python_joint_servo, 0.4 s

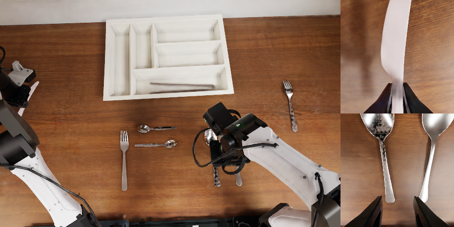R joints 31 83 50 -58 1 30, 192 -135 74, -2 -1 -100, 0 -100 1, 36. L joints 30 138 124 -74 -2 47, 402 502 50, -3 3 -100, -27 -96 -2, 13. Camera 18 28 898, 37 -1 -93, -3 -100 0
right.servo_j([0.534, 1.447, 0.870, -1.007, 0.010, 0.529])
right.gripper.move(0.036)
left.servo_j([0.531, 2.416, 2.162, -1.288, -0.036, 0.825])
left.gripper.move(0.013)

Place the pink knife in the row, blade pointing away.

right.servo_j([0.326, 1.445, 0.929, -1.047, 0.011, 0.303])
right.gripper.move(0.037)
left.servo_j([0.441, 2.177, 1.989, -1.305, -0.036, 0.714])
left.gripper.move(0.000)
